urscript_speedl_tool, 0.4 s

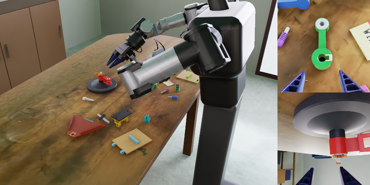R -157 684 1423, -69 63 -36, 46 -1 -89, 35. L 88 740 1337, -11 70 70, 99 0 16, 46. Camera 788, 0 51 86, 100 0 0

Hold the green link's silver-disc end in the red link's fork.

speedl(in_tool([0.000, 0.000, 0.000, 0.00, 0.00, 0.00]), a=5) # right
rq_move(167) # right
speedl(in_tool([-0.002, -0.001, 0.037, -0.02, 0.02, 0.02]), a=5) # left
rq_move(140) # left
